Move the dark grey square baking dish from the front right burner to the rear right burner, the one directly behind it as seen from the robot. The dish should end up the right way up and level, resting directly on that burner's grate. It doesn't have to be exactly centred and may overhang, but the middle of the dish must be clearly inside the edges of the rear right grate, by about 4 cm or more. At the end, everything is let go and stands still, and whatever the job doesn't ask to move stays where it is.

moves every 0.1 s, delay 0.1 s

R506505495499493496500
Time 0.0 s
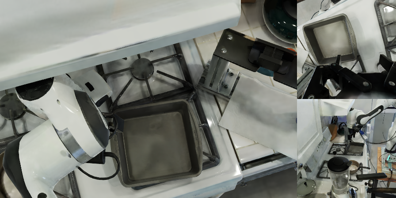C573 R468753305517599498402517508085e514654205

R512509491498486493500
R518513486497479489494
R522514484496476487494
R524513482496474487493
R525511481496474486500
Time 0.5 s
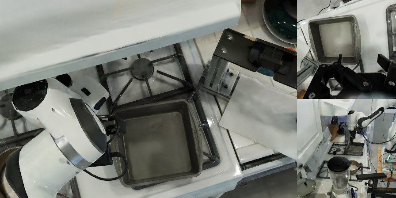C573 R472759301527596499404527487078e514654204

R526509480497474486495
R526507480497474486500
R527505479497473486500
R527505480497473486500
R527505480498473487495
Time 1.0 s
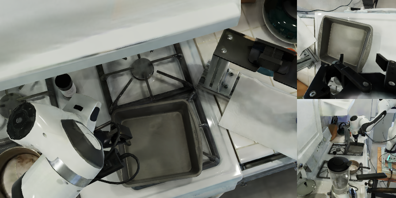C573 R480764294542591503419539457073e514654201

R526506481498473487495
R526506482498473487493
R526506483498473487500
R525506483498473488495
R525507484498473488500
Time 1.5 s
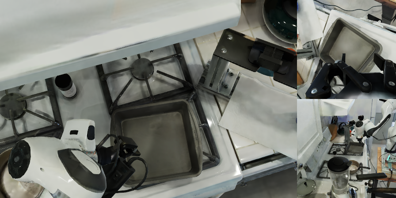C573 R488769287554583514446547430063e516655193

R525507484499473488495
R525507485499472488500
R524508486498472487500
R524508487498472487500
R517504491499480491500
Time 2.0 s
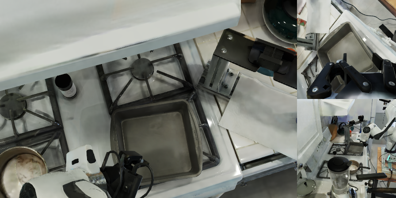C573 R495774281559577526474549416059e518655187

R515504494500481492495
R514503497500482493495
R513504498500482493500
R510502498500487494500
R508501500500488495500
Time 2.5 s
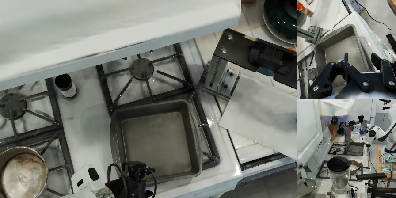C573 R500779278559572536496547412054e520656182

R506501502501489495500
R505501504501488495500
R505502503500488495500
R505503503500489495500
R505502504500490496500
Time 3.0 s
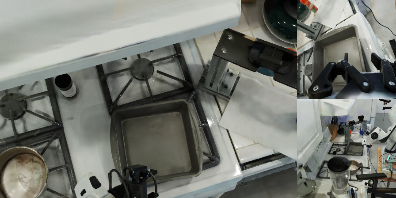C573 R502781278559570541508546412054e520656182

R504500504501492497500
R502498504501494498500e505501496
R502496504501496499500e505501496
R500496504501497499500
R501496504
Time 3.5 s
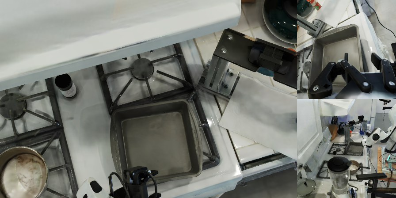C573 R503782278558568544513546412054e521656182

R501496504
R501496503
R501497502
R501497501
R501498500
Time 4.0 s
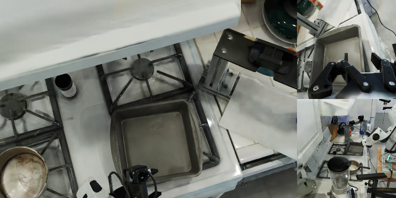C573 R503781279558568545514546412054e521656182

hold
hold
hold
hold
hold
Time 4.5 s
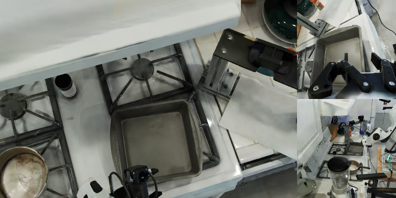C573 R503781279558568545515546413054e521656182

hold
R503509502
R508518505
R512529508
R515537509499501502500
R513540508499502502500
R511539507499503502500
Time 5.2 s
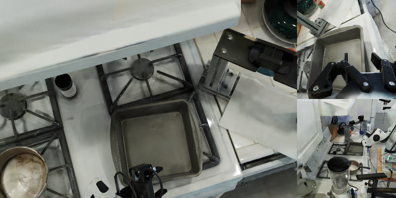C573 R508788282557567548518547413054e518655187

R506532506499504502500
R502526505499504502500
R498519506499503503500
R496514506500503503500
R495510506500503503460
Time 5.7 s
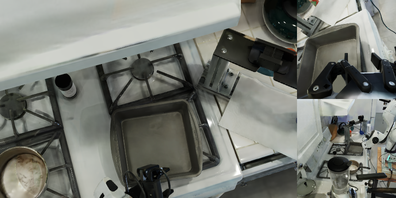C573 R511795282558567546517545413053e515654196

R495508505501503502460
R495507505501502502460
R496506505501502502460
R496506505501502502468
R497505504500502502477
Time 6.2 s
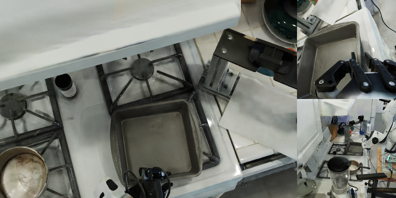C573 R510795283557568546516546413013e514654198

R497505502500502501486
R498506498499501501490
R499506497499501500490
R499506497499500500490
R499506496
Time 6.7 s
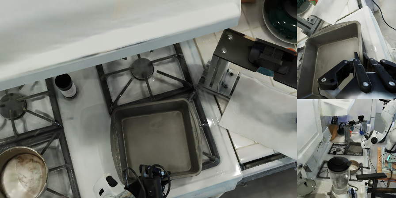C573 R510795284557568546514547413011e514654198

R499506496
R499506496
R499506496
R499499497
R499492497
R497478502
R495464508
R496465508
R498469506
R500477502
R501482499
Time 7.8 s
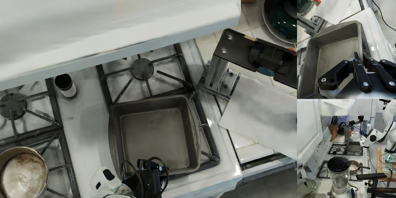C573 R508790287557569545514546412011e515655194

R502485498
R502486498
R503486498
R503488499
R504491499
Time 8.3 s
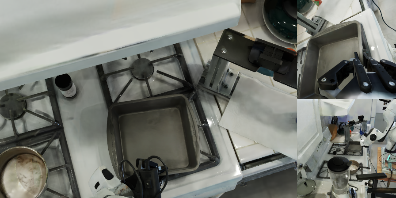C573 R508787286557569545514545412011e516655191

R503494500
R502498500
hold
R499502501
R499502501
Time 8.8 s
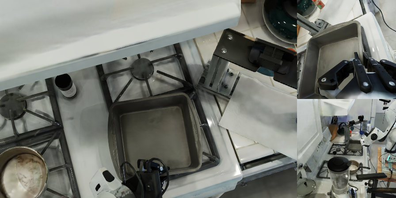C573 R509785286557568546515547413011e518655188

R499502501
R499502501
R499502501
R499502501
R499502501
R499502501
R499501502
R498500502
R499500502
R499500502
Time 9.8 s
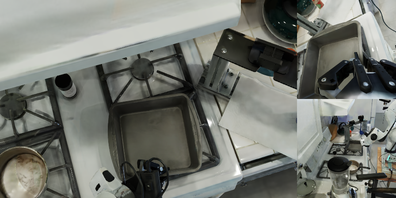C573 R509786286557568546515546412011e517655189

hold
hold
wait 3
R499499512
R497499523501498500490
R495499537502497500490
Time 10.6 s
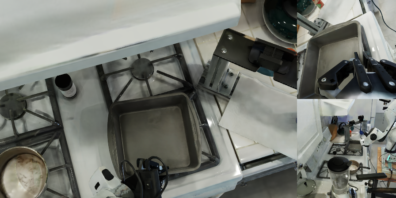C573 R508785288557568546515546413011e517655191

R493501546502495500490
R492504542501496501490
R490506543500496502490
R488507545500495502490
R487507547501494502490
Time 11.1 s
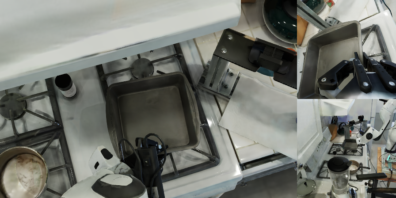C573 R508784303557566549519548414011e515655202

R486507549501494503490
R485509550501494503490
R485509550501494503490
R485510550501494503490
R484512551500495503490
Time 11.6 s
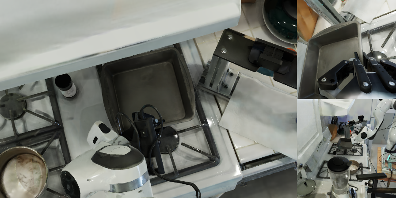C573 R506784322554565554524549416011e514657218

R484513549500496503490
R484516550500497503490
R484518550499497502490
R487517540499497502490
R488521534499497501490
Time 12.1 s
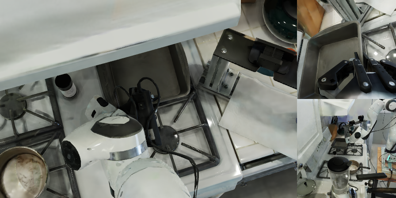C573 R503788339552566554522551417011e514661232

R489523529499496500490
R490522521499496499490
R491521514500497500490
R492517508
R493513504
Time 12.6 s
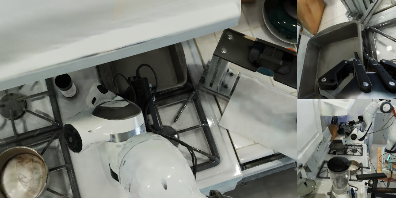C573 R502794345552567553524549416011e513665241

R493509502
R493507501
R493506500501498500525
R494505499501498500525
R494505498500497500525
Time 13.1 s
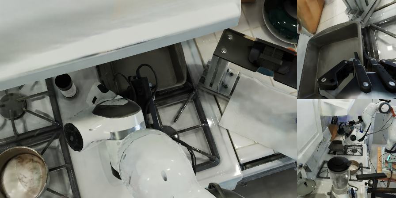C573 R502795346552566554523550417021e513667243

R493506497500497500515
R493507495499497500507
R493508495
R493508495
R494506495
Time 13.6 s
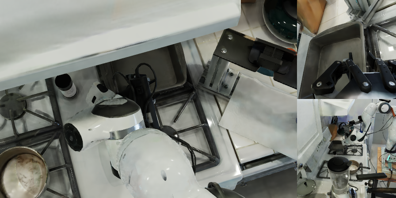C573 R501796346552566555525550417036e513667244

R497504496
R499502497
R500500498
hold
R496487495500500501524
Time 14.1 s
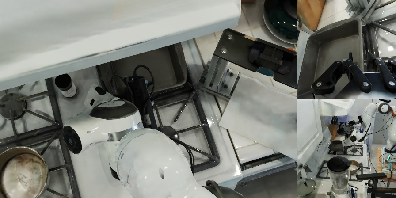C573 R500797345551566555526550417038e512666243

R493474491500500501524
R489457483500500501533
R487444473500501500524
R488438462499500499529
R491438453499500499520
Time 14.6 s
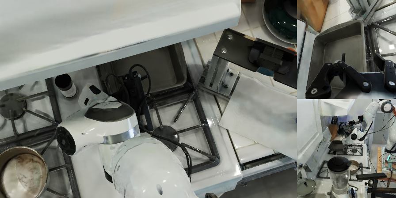C573 R495784341550566556524552418078e512662234

R498454460498500498512
R504471471498500497500
R507486482497500497500
R507495489497501498500
R505498492497501498500
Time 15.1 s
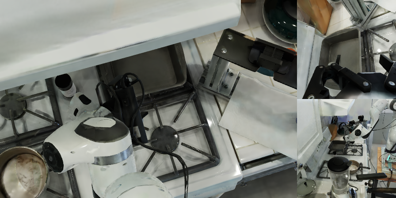C573 R494775334550565557525552419085e513657221

R504498494497501499500
R503496496
R503495497
R503496498
R502498499
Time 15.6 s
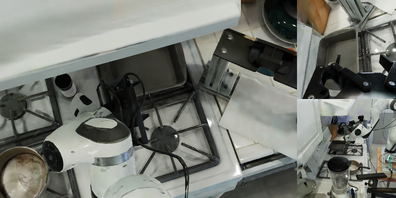C573 R495775333550566555525550417085e513657221

hold
hold
hold
hold
hold
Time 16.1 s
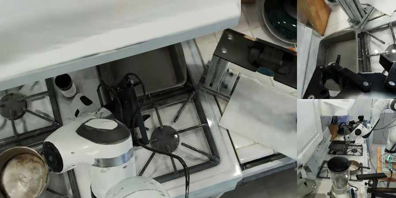C573 R495775333551566555525550417085e513657220

hold
hold
hold
hold
hold
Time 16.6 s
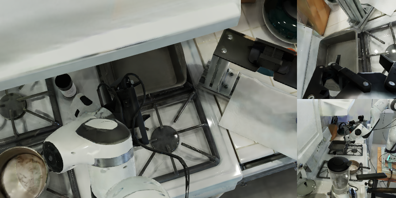C573 R495775333551566555525550417085e513657220

hold
hold
hold
hold
hold
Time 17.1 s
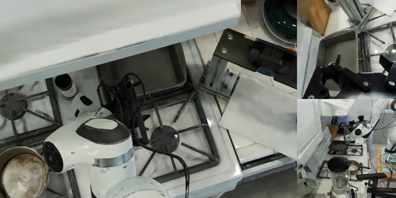C573 R495775333551566555525550417085e513657220

done
